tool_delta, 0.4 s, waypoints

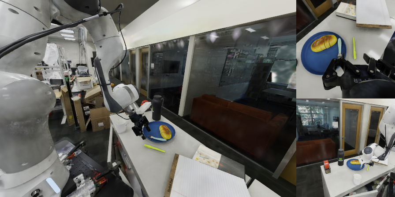R 8 432 534, 53 82 -20, -38 2 -92, 77. Camera 509, 1 34 94, 100 -3 0

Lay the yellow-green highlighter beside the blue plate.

R517517456498499498511
